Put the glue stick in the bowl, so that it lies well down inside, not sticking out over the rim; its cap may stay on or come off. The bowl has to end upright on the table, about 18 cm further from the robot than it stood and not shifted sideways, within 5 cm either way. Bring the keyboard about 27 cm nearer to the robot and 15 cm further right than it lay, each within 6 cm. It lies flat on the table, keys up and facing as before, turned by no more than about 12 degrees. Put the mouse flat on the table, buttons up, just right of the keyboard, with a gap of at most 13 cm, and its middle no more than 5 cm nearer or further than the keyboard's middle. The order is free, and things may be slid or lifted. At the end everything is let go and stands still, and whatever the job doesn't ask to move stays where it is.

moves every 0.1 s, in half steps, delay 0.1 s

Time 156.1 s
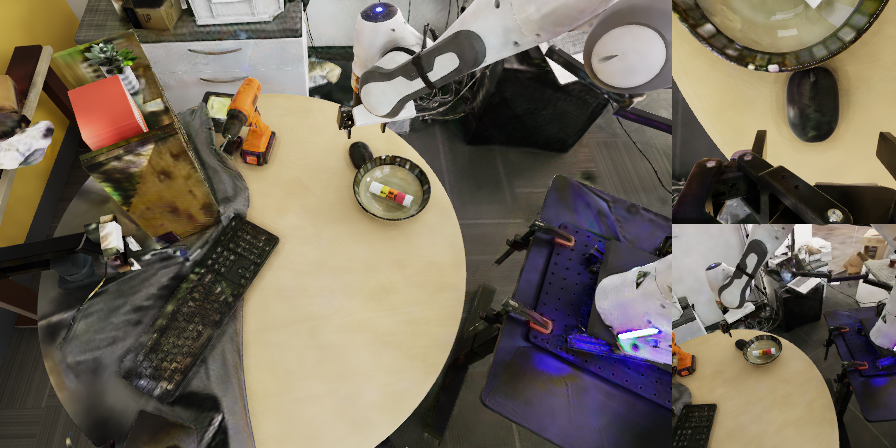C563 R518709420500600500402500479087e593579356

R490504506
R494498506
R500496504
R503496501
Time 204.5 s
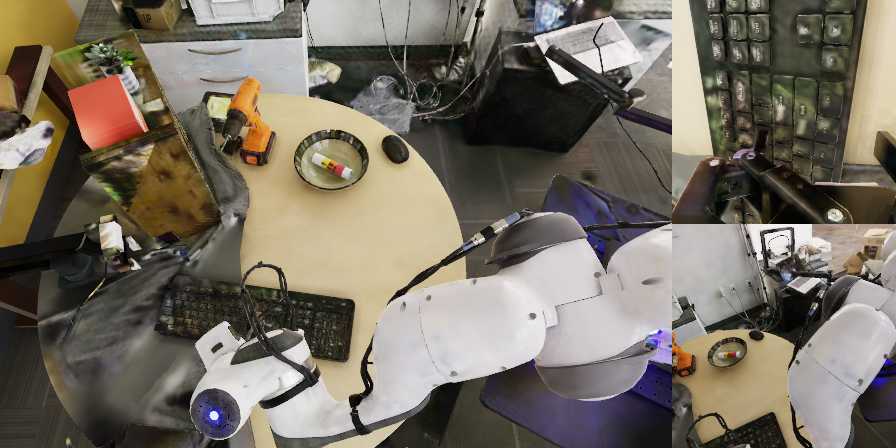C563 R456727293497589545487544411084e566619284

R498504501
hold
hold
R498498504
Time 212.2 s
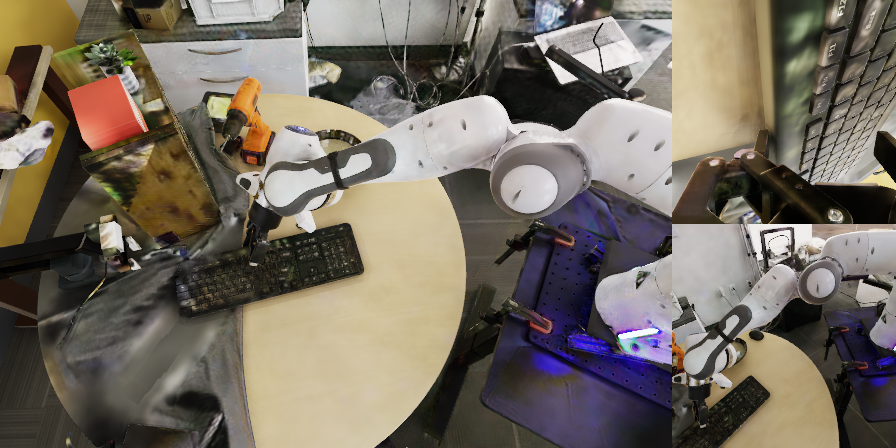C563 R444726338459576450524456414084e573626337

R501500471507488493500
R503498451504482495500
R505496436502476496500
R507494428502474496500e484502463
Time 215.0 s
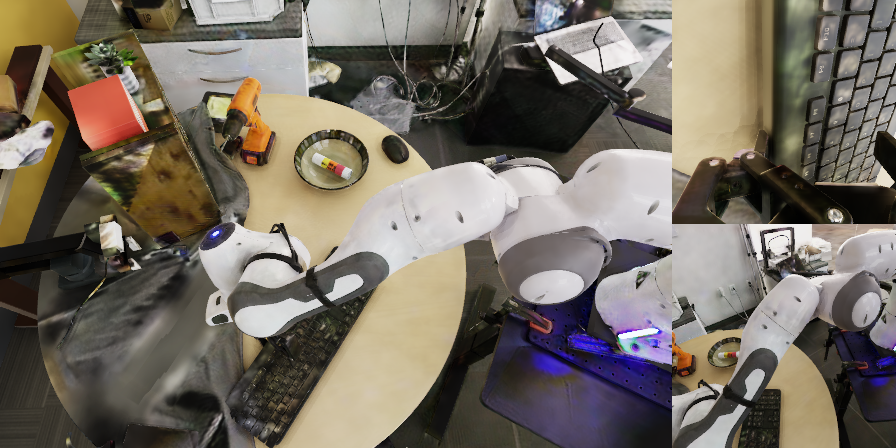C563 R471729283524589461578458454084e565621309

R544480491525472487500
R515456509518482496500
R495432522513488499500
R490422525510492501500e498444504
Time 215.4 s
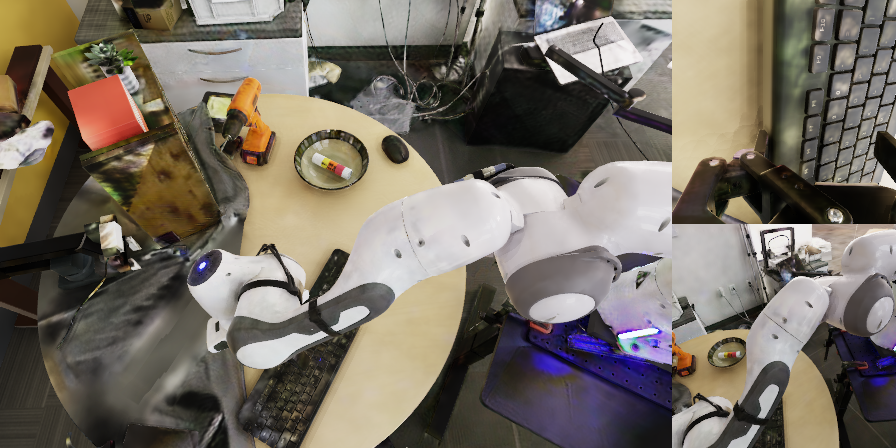C563 R475727280531591471582459460084e564619305

R494424528509494499500
R502446522508494497500
R511466517507496496500
R515484512507496496500
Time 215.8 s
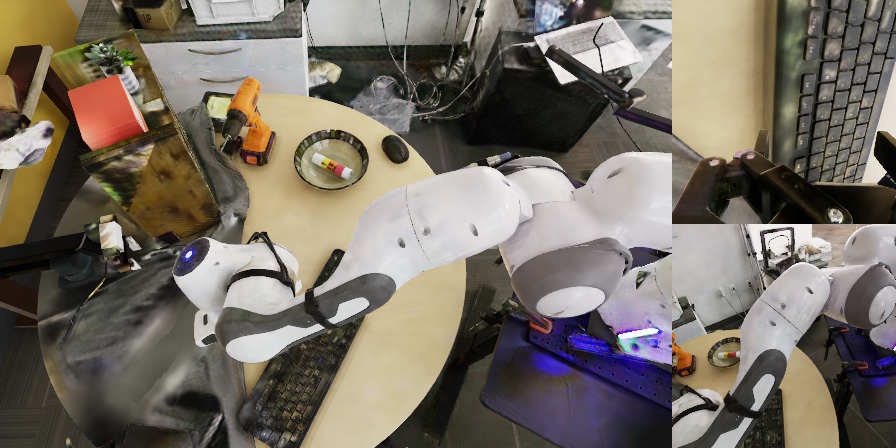C563 R471718282530592473583461460084e564615305

R515490509507496496500
R514490510505496497500
R511488510505496497500
R507486507
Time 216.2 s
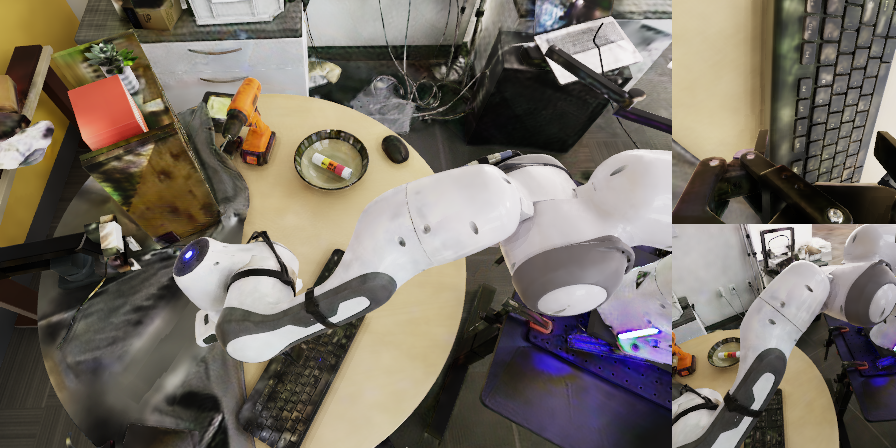C563 R473718282531592474583461461084e564614305

R505488504
R506492501
R503498498
hold
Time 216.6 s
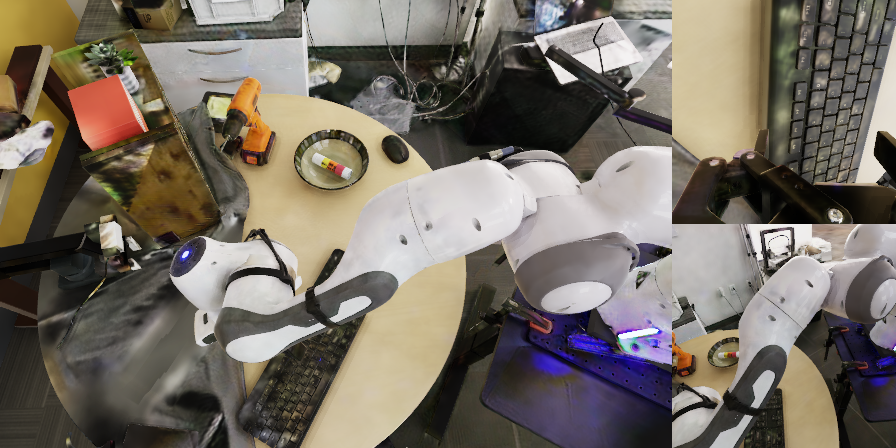C563 R473717283532592476584461462084e564612305

hold
hold
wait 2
R495502492507512500500
R492502484513520499500
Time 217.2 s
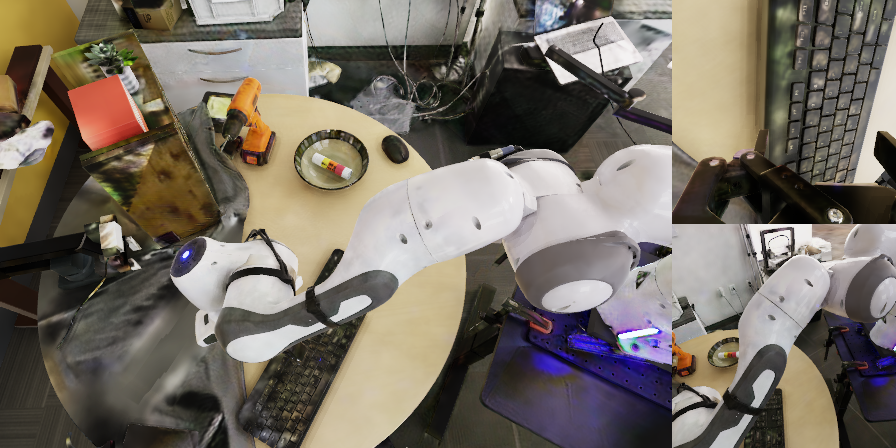C563 R474717283532592476583461461084e564612305

R487504468525536499500
R481504455535546499500
R474504443549558503500
R470504436558566506500
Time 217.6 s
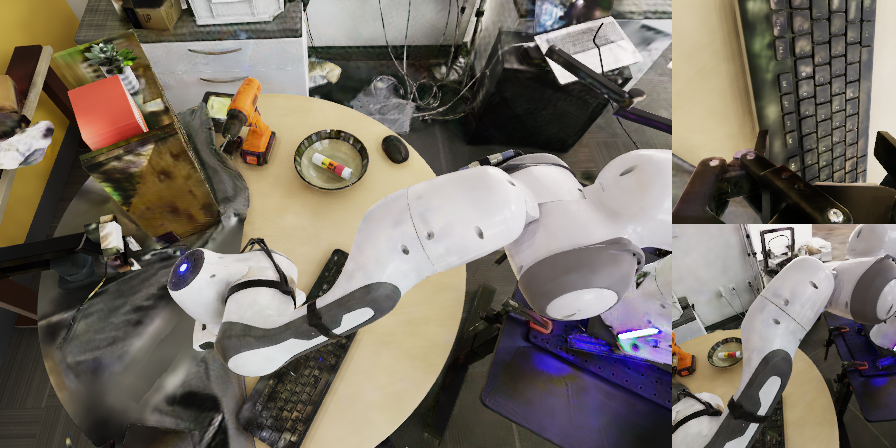C563 R473717278531593479573462443084e564611302

R467504436565570514500
R464504435568572522500
R465502439567572529500
R466500441566570534500
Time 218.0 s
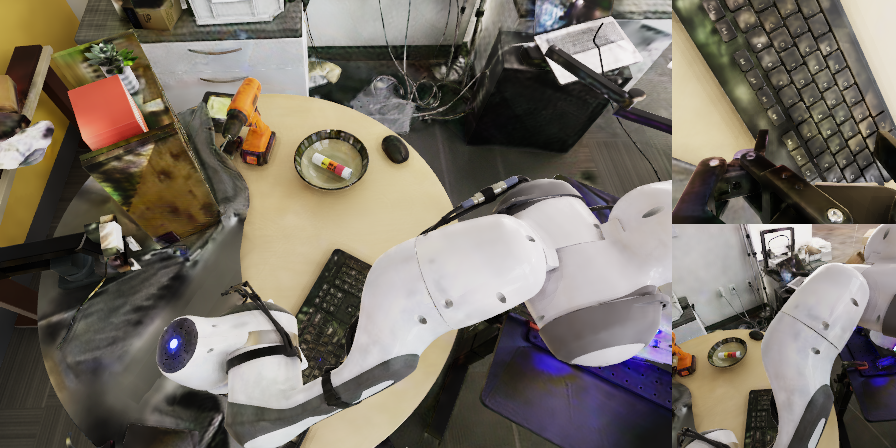C563 R470717268524597499548487413084e565610290

R465500444562570544500
R462498443559568550500
R462502443550566558500
R462504443543562562500
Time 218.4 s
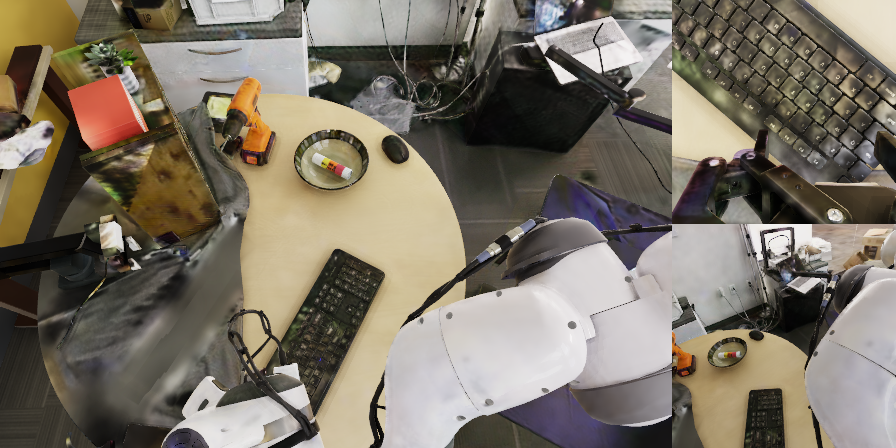C563 R467717258510597524513523403084e568610276

R465508451534554559500
R469508458527546554500
R470508467519532542500
R470506474514520534500
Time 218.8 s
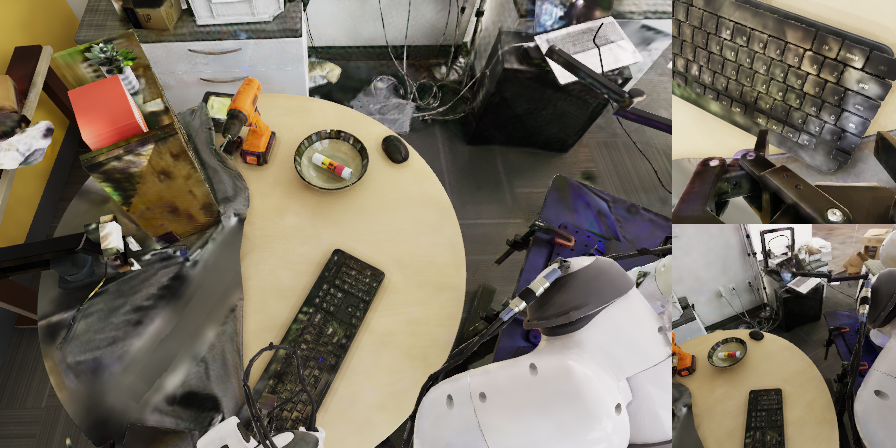C563 R465717252496591541477539411084e572612266

R471506480508510524500
R472504482503502517500
R474504481500498512500
R476504480501494509500
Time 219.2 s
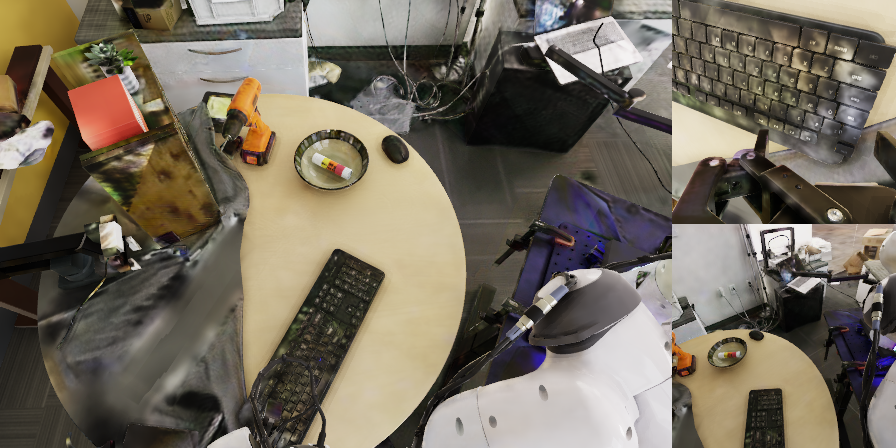C563 R464717252493589545466540415084e573614264

R479504478501494509500
R479506478500494507500
R482506478500494507500
R487504482499496506500
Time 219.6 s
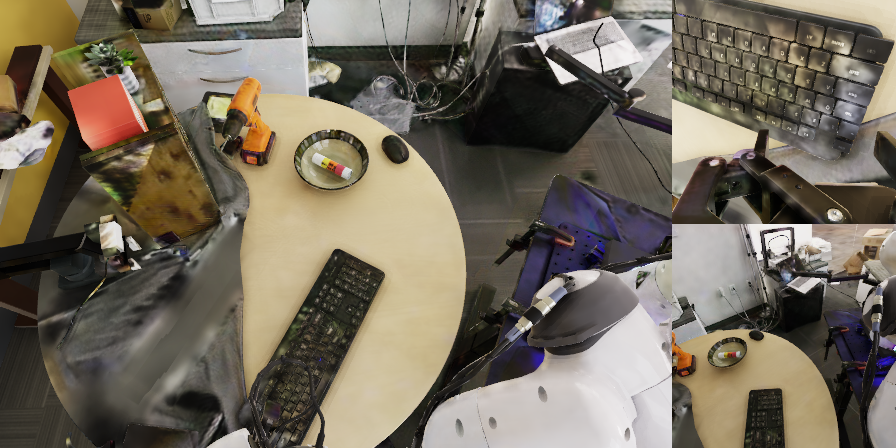C563 R463717251491589545466540415084e573615264

R490500487
R494498494
R497496499
R501496502
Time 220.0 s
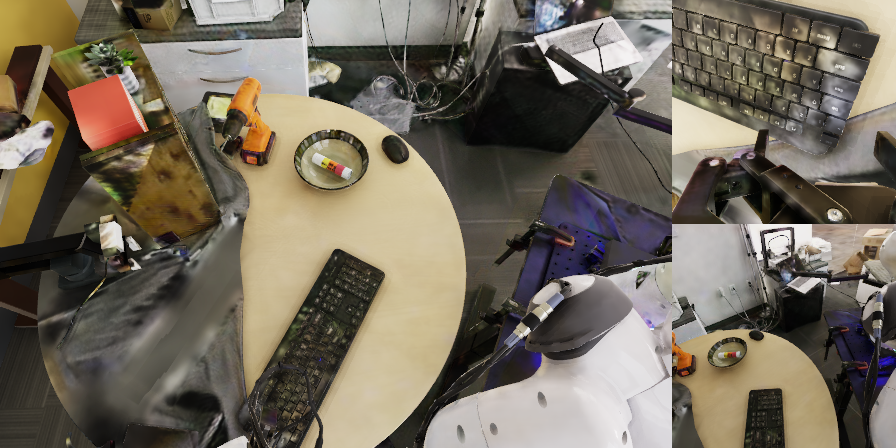C563 R461718249487588545467539414084e574618264

R504498502
R506500501
R506500501
R506500501
R506500501
R507500500
R506500499
R506500499
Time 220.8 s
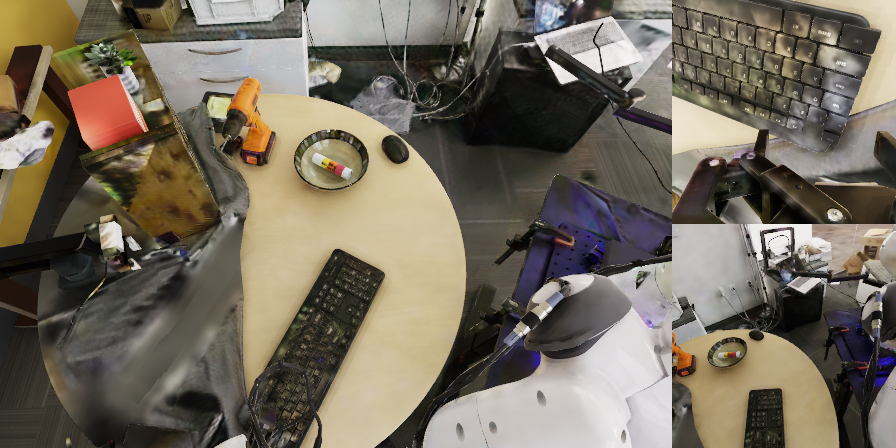C563 R461718249487588545466539414084e574618264

R504498500
R505518508502498499500
R504538518501498502500
R504550521
R499554522503498505500
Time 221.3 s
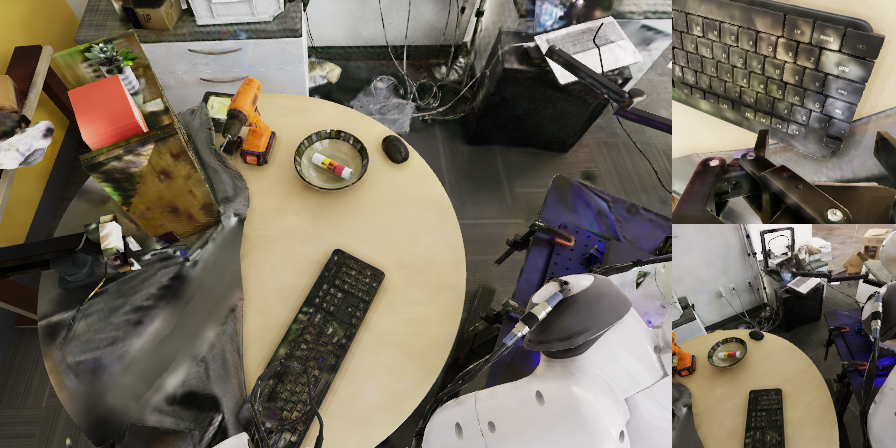C563 R462720250488588545466539414084e574618264

R497548518501498506500
R493542516501498506500
R496530517500500504500
R497520518498502501500
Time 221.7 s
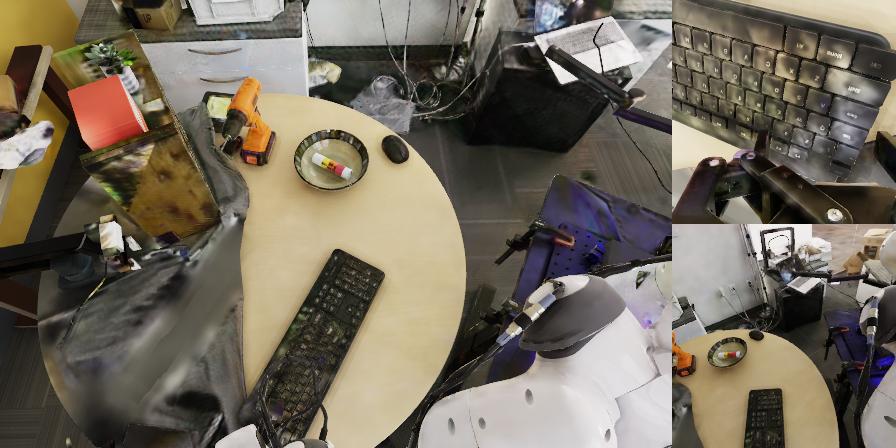C563 R463726253489589545466539414084e573620264

R502512518496506498500
R506510517494508494500
R519508519489514490500
R530506521488520484500
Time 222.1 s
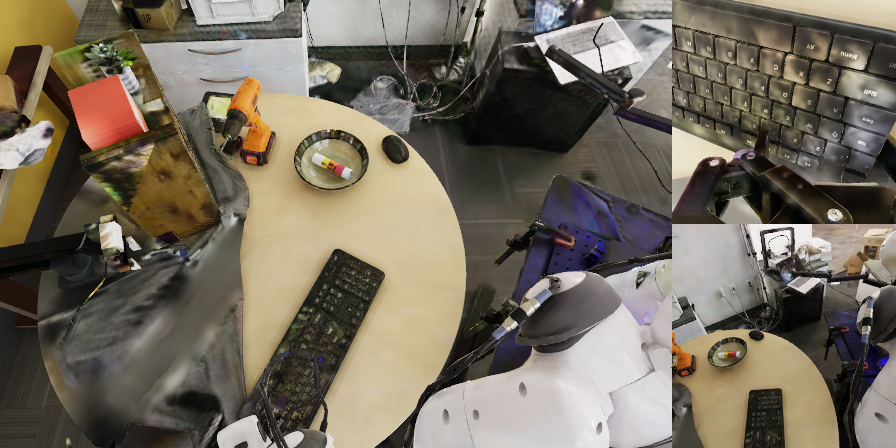C563 R464728256491589544464538415084e573620266

R541502529486522478500
R547494537486524473500
R547492549487520471500
R544492555487514471500
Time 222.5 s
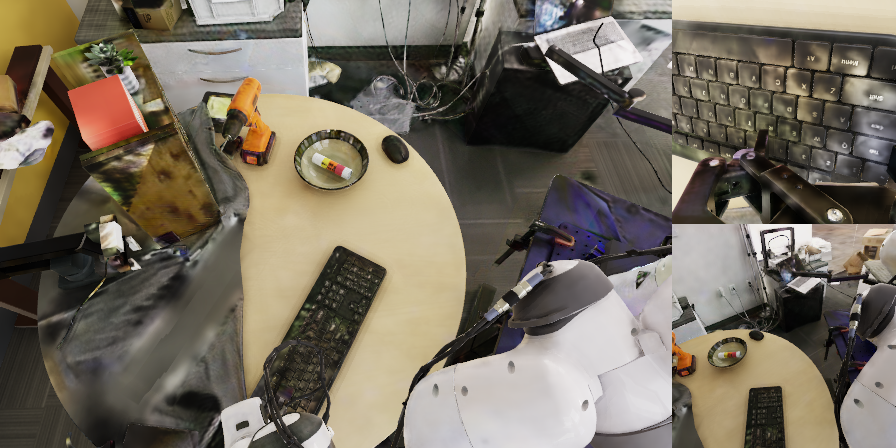C563 R469730259503593538457535417084e571619269

R541490555487510471500
R542490556488508472500
R543490558489508471500
R544490560489508471500
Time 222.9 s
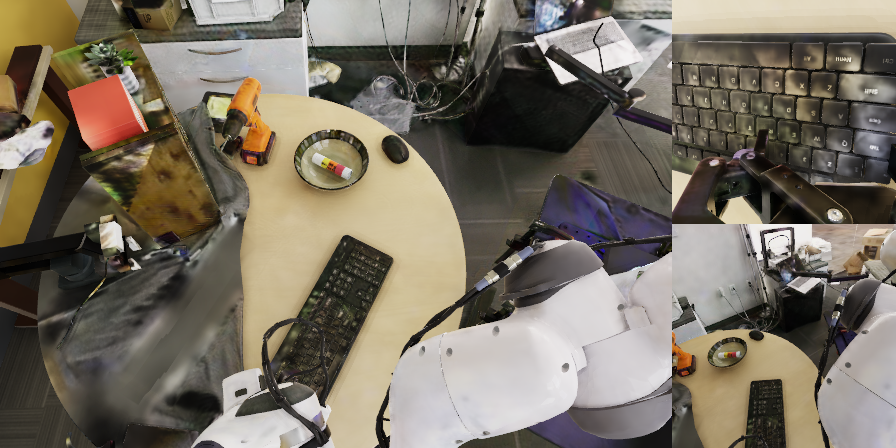C563 R473730266517594530456535417084e569618275

R543488562491506475500
R541488562492504479500
R537490559495502484500
R539488556498502489500
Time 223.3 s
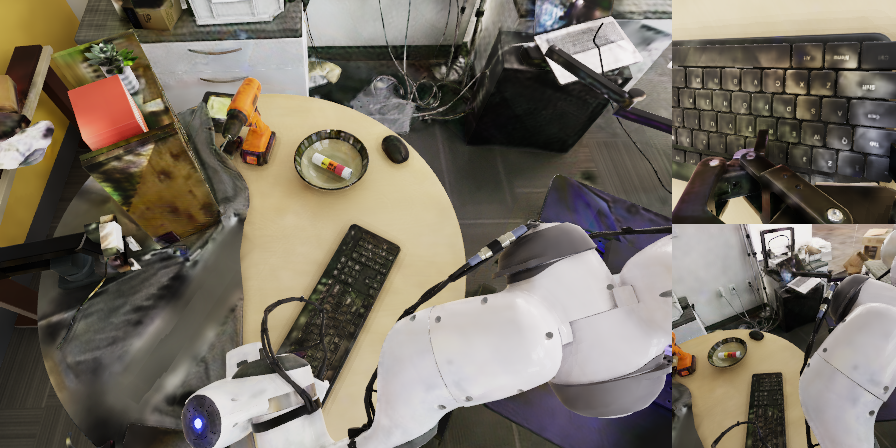C563 R478730274527593525456535417084e567617279

R535482544500500493500
R531478535
R517454513
R504432495501498502500
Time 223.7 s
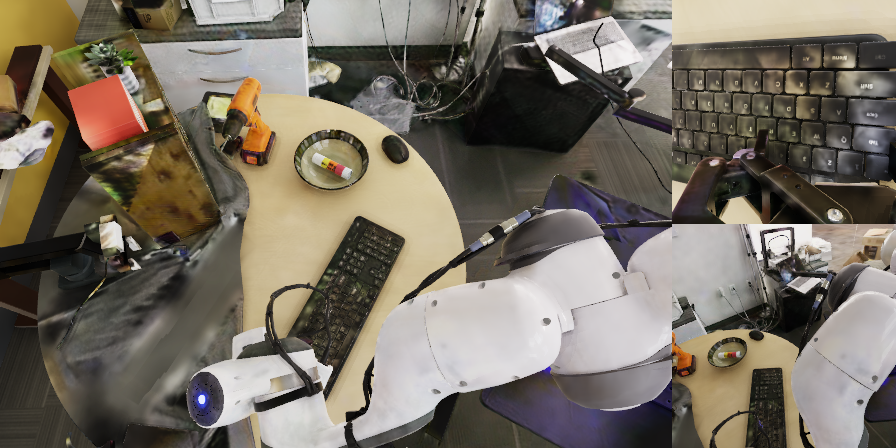C563 R481729279530592523456535418084e567611281

R498424489e506426499
R501426490e508428497
R508450497
R512470509
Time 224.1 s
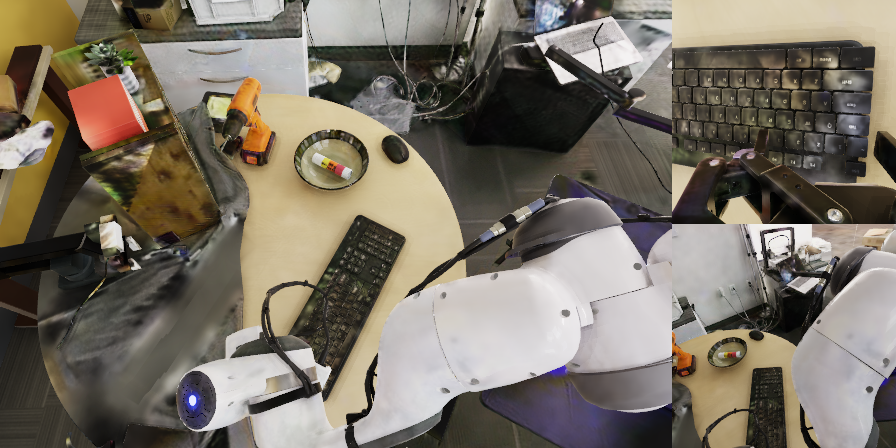C563 R479720276528593522455533417084e567605280

R514486515
R512494516506498499500
R509494515506498499500
R508492514504498500500
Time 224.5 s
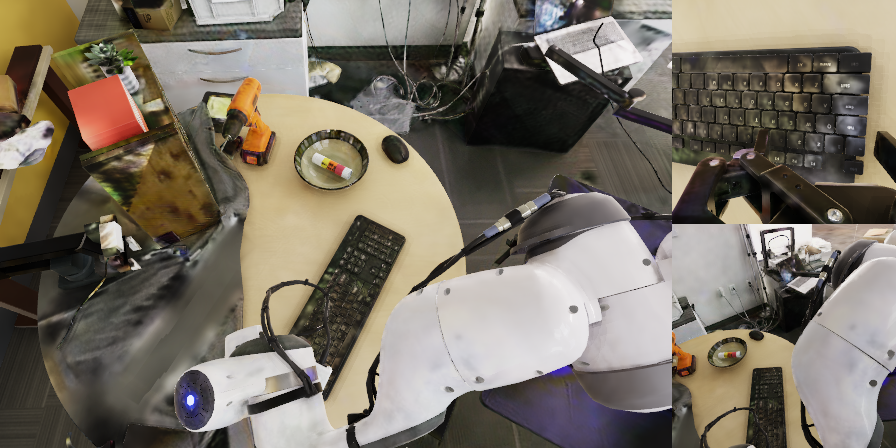C563 R480718276529593521455533417084e567602280

R505492511
R503494508
R500496504
hold
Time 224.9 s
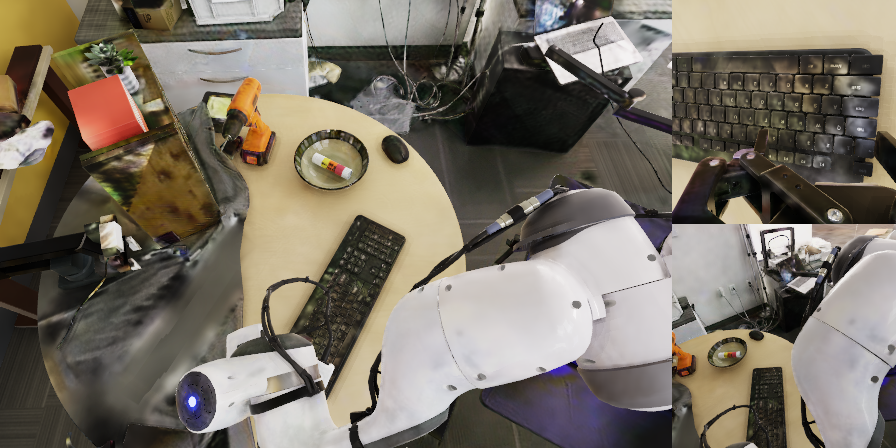C563 R481717278529593523456535417084e567600281

R497504499
R494506499
R494506499
R494504499
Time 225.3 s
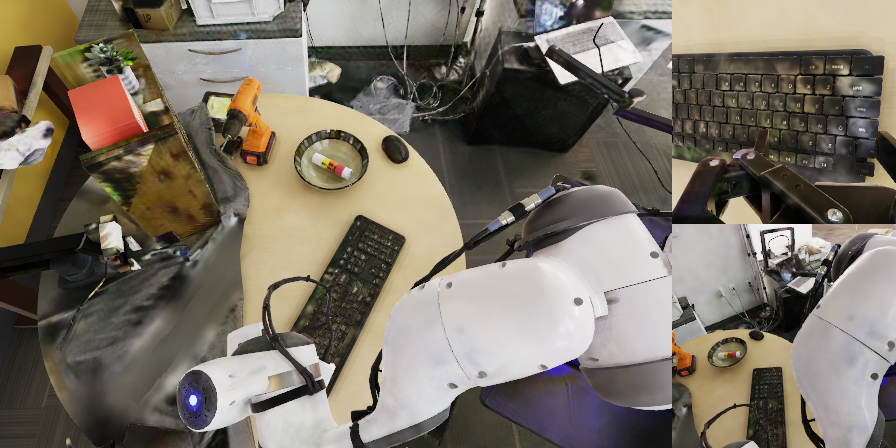C563 R481717278529593523456535417084e567600281

R496504500
R497502499
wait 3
R504502514
R510502527501502502500
R523500559500506504500
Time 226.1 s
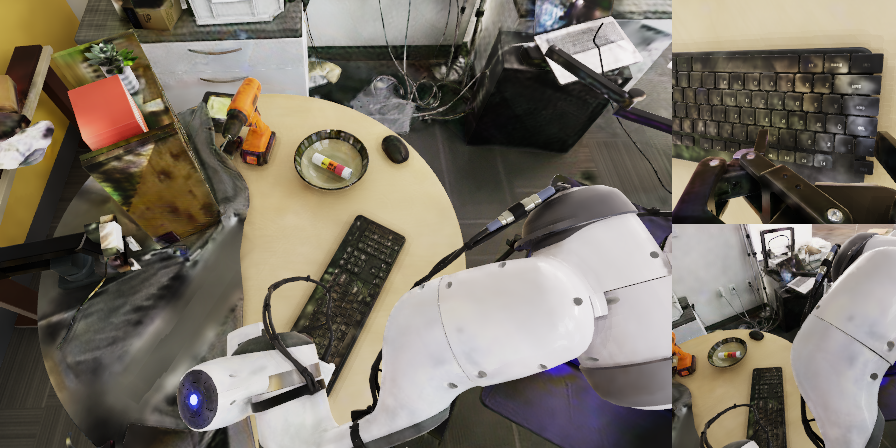C563 R481717278529593523456534417084e567599281

R538492587499508506500
R555482623497512507500
R571474649495516508500
R584470662495516508500
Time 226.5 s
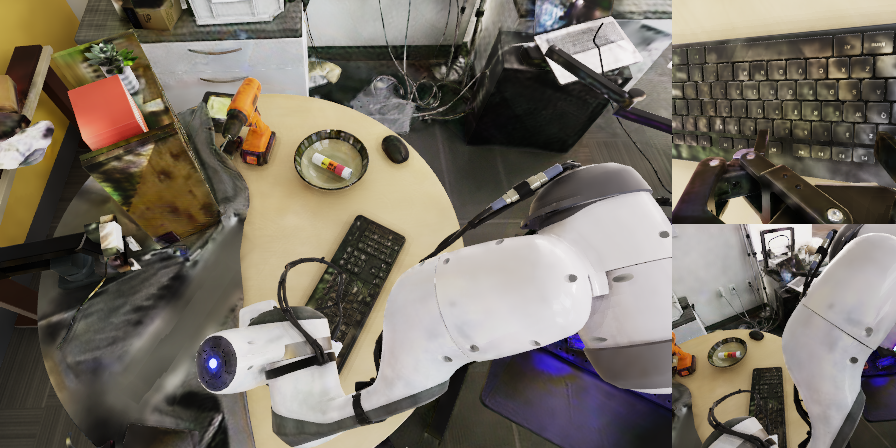C563 R483720290526594521450532419084e568593285

R593468666493516507500
R597468664493516507500
R596468659492516510500
R593470654490516511500
